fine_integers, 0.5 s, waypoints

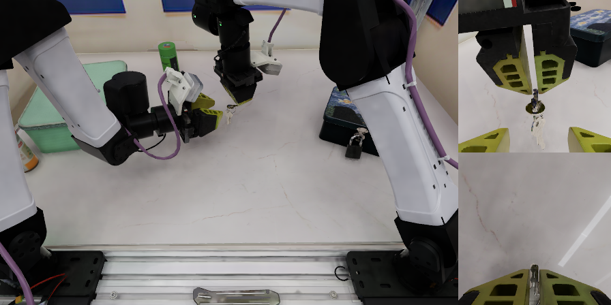R 358 -31 94, 2 -7 -100, -87 -49 2, 4. L 324 24 97, 47 -87 -16, -88 -47 -8, 35. Camera -150 -21 477, 67 2 -74, 1 -100 -3
35815,-3091,9373,26737,-15549,736,416,32421,2412,9735,16919,-10949,15069,3509

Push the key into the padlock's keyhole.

35910,-2972,9378,26792,-15528,769,0,33835,905,9119,16998,-10917,15028,3445
